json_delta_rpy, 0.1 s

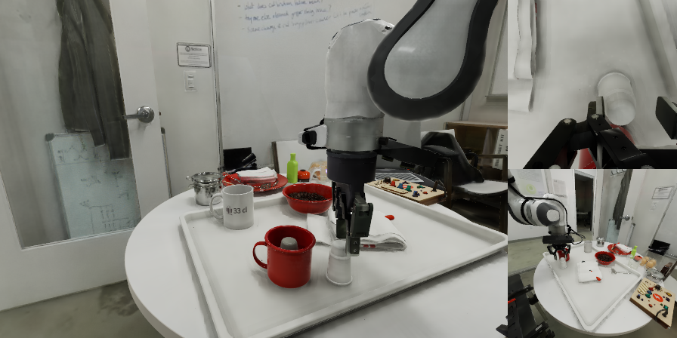R 416 154 84, -3 -1 -100, -86 51 2, 51. Camera 134 490 327, 85 -46 -26, -48 -88 -2

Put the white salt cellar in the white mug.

{"arm": {"position": {"x": 0.4, "y": -0.2, "z": 0.2}, "rotation": {"roll": -0.1, "pitch": -0.1, "yaw": 0.0}, "grip": 0.59}}
